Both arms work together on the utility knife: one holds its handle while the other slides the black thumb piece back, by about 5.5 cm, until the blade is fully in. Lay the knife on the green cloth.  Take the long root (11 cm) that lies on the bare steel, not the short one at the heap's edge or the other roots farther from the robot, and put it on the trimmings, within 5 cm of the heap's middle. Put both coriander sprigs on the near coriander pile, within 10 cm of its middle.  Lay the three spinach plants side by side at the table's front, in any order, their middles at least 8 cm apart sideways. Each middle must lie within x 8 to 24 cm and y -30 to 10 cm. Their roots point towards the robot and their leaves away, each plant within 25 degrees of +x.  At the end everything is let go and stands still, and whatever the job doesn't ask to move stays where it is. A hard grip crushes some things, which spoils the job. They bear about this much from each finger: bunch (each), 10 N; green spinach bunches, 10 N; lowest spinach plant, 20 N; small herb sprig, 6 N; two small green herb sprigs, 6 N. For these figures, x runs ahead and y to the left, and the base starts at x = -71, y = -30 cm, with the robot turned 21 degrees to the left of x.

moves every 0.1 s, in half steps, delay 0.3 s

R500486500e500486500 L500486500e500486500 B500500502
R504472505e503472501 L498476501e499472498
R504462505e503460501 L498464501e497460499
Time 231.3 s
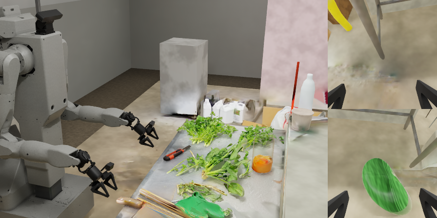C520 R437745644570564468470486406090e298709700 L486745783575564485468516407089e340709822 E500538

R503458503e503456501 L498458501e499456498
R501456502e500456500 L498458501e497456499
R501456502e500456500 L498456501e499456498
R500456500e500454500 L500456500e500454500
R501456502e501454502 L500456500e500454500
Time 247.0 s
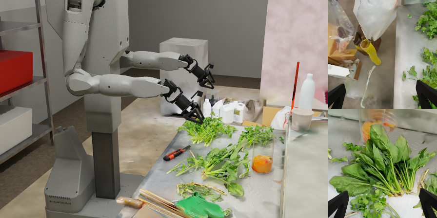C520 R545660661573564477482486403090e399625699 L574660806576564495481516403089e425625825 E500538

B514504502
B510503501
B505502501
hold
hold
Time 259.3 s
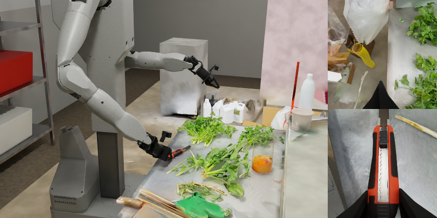C520 R504716679548567557576500436037e395609654 L580662793574565485472509404000e434625824 E483566

L489496332480530506500e544494481
L479492321480532506500e548494479
L468494318480534508500e550492479
L457494319480536508500e553490477
L448494322482536509500e555488476
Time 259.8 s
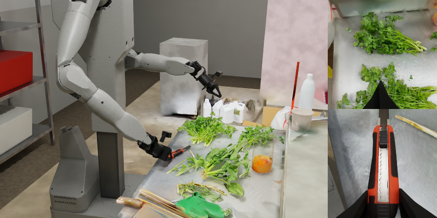C520 R504716679548567557576500436037e395609654 L576664752563564456449491414000e443624820 E483566

L435494329483536511500e556486478
L424496337484538513500e558484477
L417502354488538511500e559482478
L414508371490536512500e559480478
L410514389493536513500e560478480
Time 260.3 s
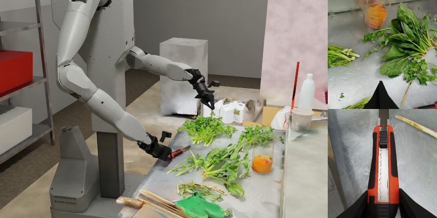C520 R504716679548567557576500436037e395609655 L557666706535560428426471439000e455622815 E483566

L412520409496534513500e558476481
L416526426499532512500e559474483
L422532446502528512500e557472484
L431538464504526512500e556472486
L442542480506524511500e554470487
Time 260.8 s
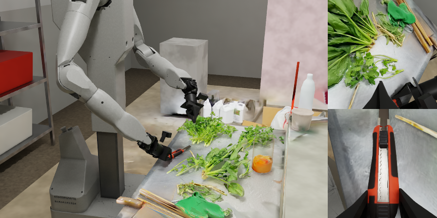C520 R504716679548567557576500436037e395609655 L530673679502558418416457467000e468618811 E483566

L454546499507522510500e553470488
L467544510508520507500e552468491
L480546522510516506500e550468492
L491546530512514505500e548468493
L503542537511512503500e544468493
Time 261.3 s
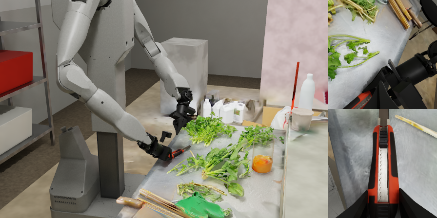C520 R504716679548567557576500436037e395609655 L512686675477561424416448484000e480612808 E483566

L513536538510510502500e542470494
L520532539510508502500e538470496
L526528541510506502500e536472495
L528522537509504500500e532474497
L527518534508502498500e526476498
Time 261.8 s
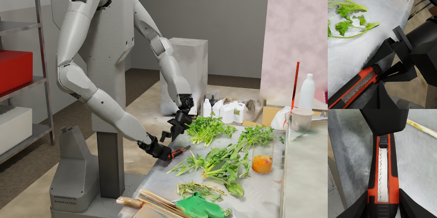C520 R504716679548567557576500436037e395609655 L509699685466566433417445487000e490606807 E483566

L525512530506502499500e521480498
L522508525504502500500e517484498
L519506519e512486498
L515502510502502499500e508490498
L505496502e504494498
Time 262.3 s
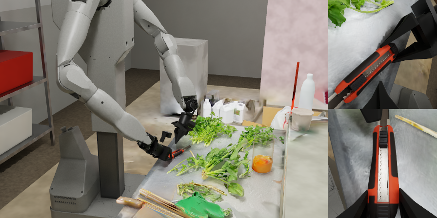C520 R504716679548567557576500436037e395609655 L514705694464570438417445486000e496601807 E483566

L501496497
L498496496
L498496496
L498496496
L499496498
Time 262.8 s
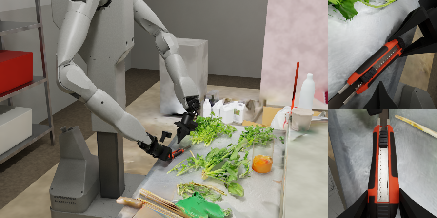C520 R504716679548567557576500436037e395609655 L516705696464571439417446486000e497600806 E483566

L499496498
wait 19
L501504497
L503508496
L500510496
L495510496e471520488
L497514495e465522485
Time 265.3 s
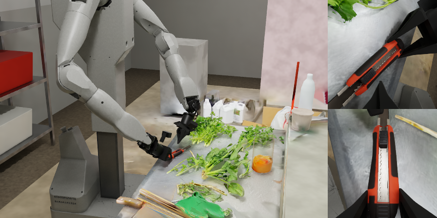C520 R504716679548567557576500436037e395609655 L517706695464571439417446486000e496601805 E483566

L486520498
L481522503
L493514499
L498510496
L499510498e479510482
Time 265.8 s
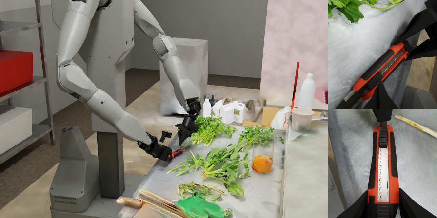C520 R504716679548567557576500436037e395609655 L516709695464571439417446486000e492603801 E483566

L497514499e476510481
L491516500
L485518501
L491516500
L496512497
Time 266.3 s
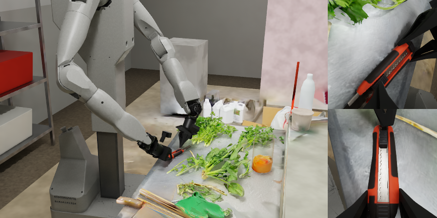C520 R504716679548567557576500436037e395609654 L518712694465571439417446485000e490605798 E483566

L497514499
R499496503 L500500500500500500500
R500496504 L500500500
R499498503
R499498503
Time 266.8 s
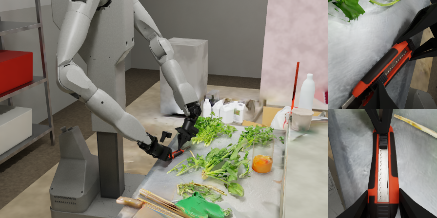C520 R504716678548567557576500435037e395609654 L517712693462569438418444487000e488605795 E483566

hold
R499498503 L499504503
L493506495
L487506489
L482506482
L477506478
L475506479
L476506481
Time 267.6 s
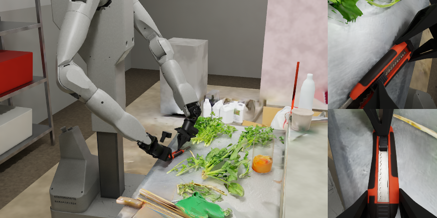C520 R504716678549567556576499435037e395609654 L516712691462569438418444488000e487605793 E483566

L477506483
L477506483
L478506484
L479506486
L484506490
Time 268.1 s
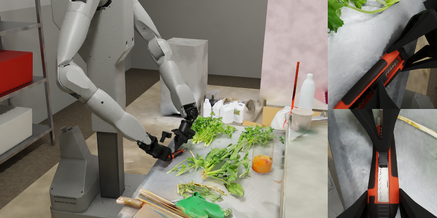C520 R504716678549567556576499435037e395609654 L512712686462569438418444488000e486605790 E483566

L485506492
L485508492e481506490
L484508490e480506488
L483510493
L487508498
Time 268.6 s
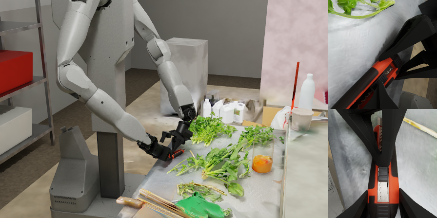C520 R504716678549567556576499435037e395609654 L509712683462569438418444488000e484606788 E483566

L488508499
R500496504 L488506499
R499496503 L488506499
R501496502 L500500500500500500500
R499498503
R499498503 L496498497
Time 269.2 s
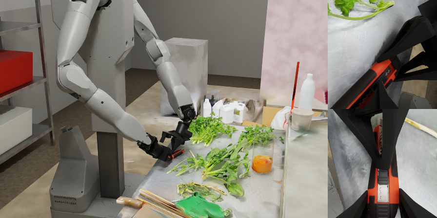C520 R504716678548567556576499435037e395609654 L508712683462569438418444487000e483606787 E483566

R501496502
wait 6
L502484504
L507468510
L518440522
R509498486 L534430543500496500500
